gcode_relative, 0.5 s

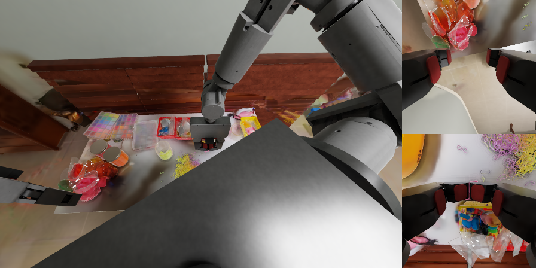R 394 -246 3, 0 0 -100, 53 85 0, 1. L 447 372 216, -1 2 -100, -71 -70 -1, 106. Base. Head -32 58. Camera 131 -31 726, 44 -28 -85, -53 -85 0

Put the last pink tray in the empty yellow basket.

T1 G91 G1 X-8.0 Y-9.8 Z-1.9 A0.2 B-0.5 C10.7 S0.0
